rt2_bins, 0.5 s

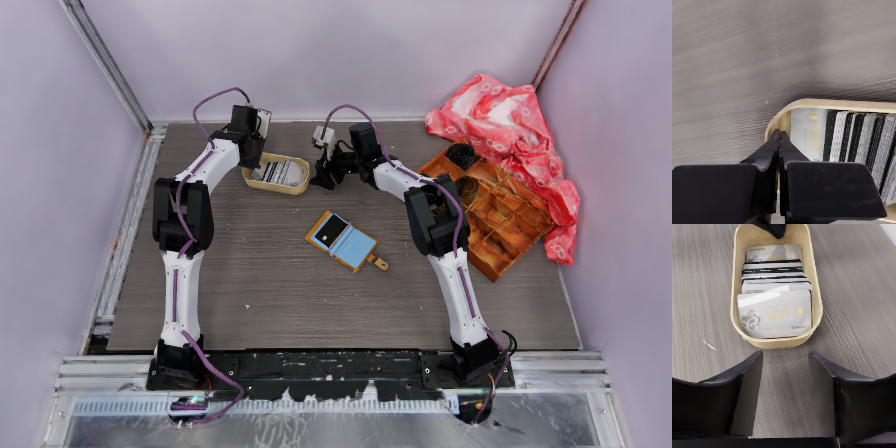R 518 38 51, 25 89 -38, 96 -27 1, 50. L 570 227 37, 60 4 -80, -22 -95 -22, 0. Camera -158 -29 966, 49 1 -87, -1 -100 -2

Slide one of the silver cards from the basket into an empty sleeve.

0 127 129 127 128 129 128 112 128 128 126 129 128 128 254
